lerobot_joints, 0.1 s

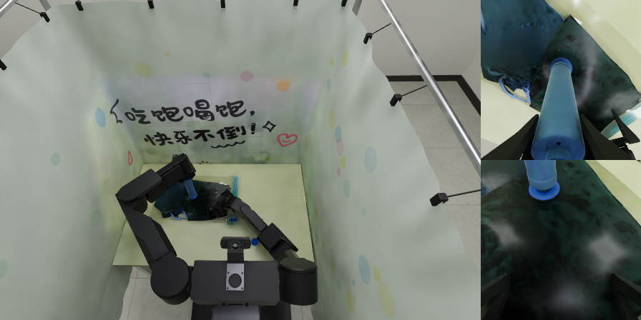R joints -29 0 44 -75 -21 15 49, 463 127 43, 40 61 -68, 84 -54 2, 99. L joints 86 -36 -96 77 115 73 -62, 525 272 183, -1 1 -100, 55 -83 -1, 40. Camera -154 -36 1358, 56 2 -83, 1 -100 -2
{"right_j1.pos": -28.9, "right_j2.pos": 0.0, "right_j3.pos": 44.4, "right_j4.pos": -75.4, "right_j5.pos": -20.6, "right_j6.pos": 14.6, "right_j7.pos": 49.3, "right_grip.pos": 99, "left_j1.pos": 85.7, "left_j2.pos": -36.4, "left_j3.pos": -95.5, "left_j4.pos": 77.3, "left_j5.pos": 115.5, "left_j6.pos": 73.0, "left_j7.pos": -62.0, "left_grip.pos": 40}

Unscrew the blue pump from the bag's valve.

{"right_j1.pos": -28.1, "right_j2.pos": 0.8, "right_j3.pos": 45.0, "right_j4.pos": -73.7, "right_j5.pos": -20.4, "right_j6.pos": 14.7, "right_j7.pos": 50.2, "right_grip.pos": 99, "left_j1.pos": 85.1, "left_j2.pos": -35.1, "left_j3.pos": -92.9, "left_j4.pos": 75.8, "left_j5.pos": 116.5, "left_j6.pos": 78.1, "left_j7.pos": -60.5, "left_grip.pos": 0}
